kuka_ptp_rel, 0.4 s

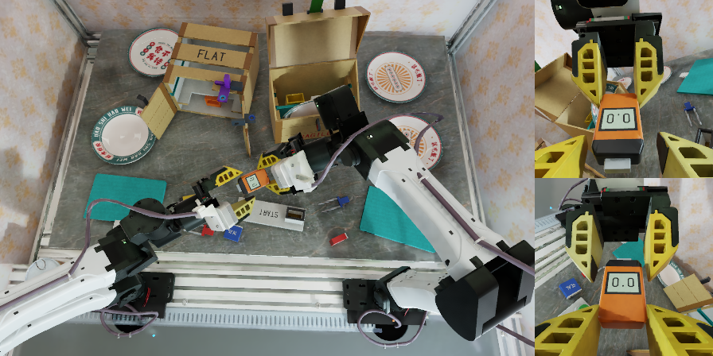R joints 29 86 72 -48 -59 -92, 216 -16 243, -22 87 -44, 76 44 48, 33. L joints -48 51 20 28 6 33, 195 30 235, 53 -84 -7, -75 -43 -51, 53. Camera 10 -29 844, 32 2 -95, 3 -100 -1

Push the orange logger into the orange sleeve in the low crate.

R: GRIP(0.0)
L: PTP_REL {A1 0.28, A2 0.13, A3 0.07, A4 0.26, A5 0.42, A6 0.15}
L: GRIP(10.2)
